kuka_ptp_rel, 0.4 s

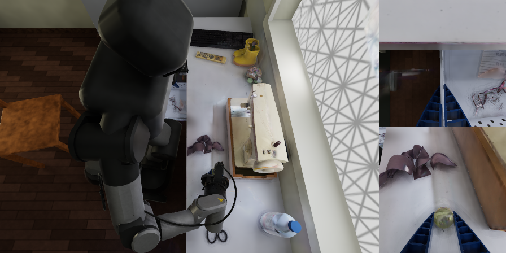R joints -15 -47 30 -84 90 -60 2, 290 -148 19, 1 67 -75, 100 -1 0, 31. L joints 50 45 -20 -94 -45 1 -1, 4 380 -67, 43 -2 -90, 15 -98 9, 3. Camera 194 -336 980, -6 39 -92, 99 15 0

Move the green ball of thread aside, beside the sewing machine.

R: PTP_REL {A1 -0.02, A2 0.14, A3 0.08, A4 0.33, A5 -0.10, A6 0.13, A7 -0.20}
R: GRIP(25.0)
L: GRIP(0.0)
